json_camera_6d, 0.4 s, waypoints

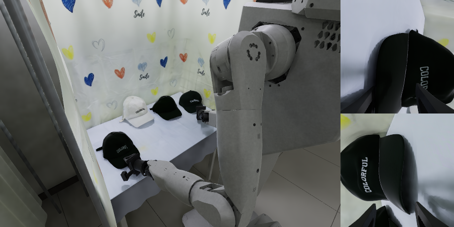R 223 -20 1412, -9 -21 97, 3 98 21, 48. L -241 272 1014, -76 0 65, -30 -89 -35, 47. Base. Camera 826, 0 -83 -56
{"right": {"position": [0.223, -0.020, 1.412], "rotation": [0.995, -0.050, 0.083, 0.031, 0.977, 0.211], "gripper": 0.048}, "left": {"position": [-0.241, 0.272, 1.014], "rotation": [-0.572, 0.462, -0.678, -0.301, -0.887, -0.351], "gripper": 0.047}, "base": [0.000, 0.000, 0.000]}

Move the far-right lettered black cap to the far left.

{"right": {"position": [0.231, -0.018, 1.422], "rotation": [0.995, -0.060, 0.086, 0.040, 0.976, 0.214], "gripper": 0.049}, "left": {"position": [-0.240, 0.275, 1.015], "rotation": [-0.573, 0.460, -0.678, -0.303, -0.888, -0.346], "gripper": 0.049}, "base": [0.000, 0.000, 0.000]}
